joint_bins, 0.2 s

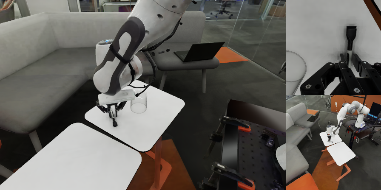R joints -2 60 -5 -92 9 152 34, 650 -70 14, 0 1 -100, 73 68 0, 24. Camera 311 403 569, 30 -74 -61, -91 -41 4

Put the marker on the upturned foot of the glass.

128 128 128 127 128 129 128 0
